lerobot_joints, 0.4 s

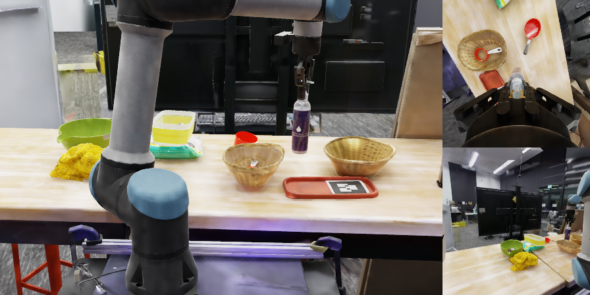R joints -239 -78 84 -96 -90 -116, 414 -421 223, 0 1 -100, 84 -54 0, 26. Camera -909 17 563, 93 -14 -35, -15 -99 0
{"j1.pos": -238.7, "j2.pos": -78.2, "j3.pos": 84.2, "j4.pos": -95.6, "j5.pos": -89.6, "j6.pos": -116.3, "grip.pos": 30}

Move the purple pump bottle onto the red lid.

{"j1.pos": -252.8, "j2.pos": -92.7, "j3.pos": 99.8, "j4.pos": -97.0, "j5.pos": -90.1, "j6.pos": -133.9, "grip.pos": 0}
